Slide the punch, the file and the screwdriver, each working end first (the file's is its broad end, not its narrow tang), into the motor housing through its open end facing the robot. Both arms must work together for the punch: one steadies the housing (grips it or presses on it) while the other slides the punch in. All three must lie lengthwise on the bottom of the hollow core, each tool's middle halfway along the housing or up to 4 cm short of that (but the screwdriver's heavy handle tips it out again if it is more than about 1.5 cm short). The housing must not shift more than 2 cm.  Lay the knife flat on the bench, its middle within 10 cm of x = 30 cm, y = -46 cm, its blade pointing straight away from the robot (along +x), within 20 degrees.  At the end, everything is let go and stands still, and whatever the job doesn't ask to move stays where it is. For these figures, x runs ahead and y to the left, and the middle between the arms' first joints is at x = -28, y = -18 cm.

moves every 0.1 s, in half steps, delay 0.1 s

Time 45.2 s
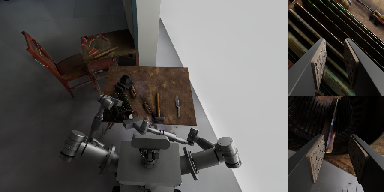C555 R462799403456558569589519540036e583773341 L440773427521586547591500459021e398778342

R580448506503496478513
R582450506503496476510
R548470506501498486500
R512490503
hold
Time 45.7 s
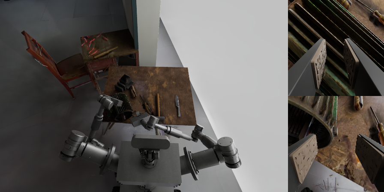C555 R477789404464563569590505543048e591772347 L440773427521586547591500459021e398778342

hold
R515514517e518502503
R555546557502500498500e561500511
R605578599502500492500e607498517
R642592615502500490500e631490514
R643582601500500494500e626486506
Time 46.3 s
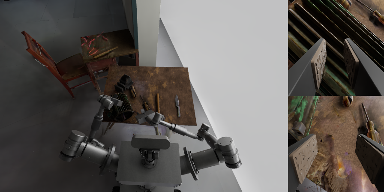C555 R495802421465564569590502544048e605771349 L440773427521586547591500459021e398778342

R605554565500502496500e588488500
R547522526e536494498
R508504504
hold
hold
